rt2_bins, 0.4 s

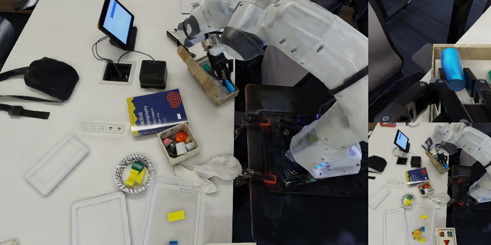R 252 -378 56, -47 57 -67, 79 61 -3, 29. Camera 416 327 933, 2 -48 -88, -100 -7 2

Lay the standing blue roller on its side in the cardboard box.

0 128 128 128 128 129 128 254
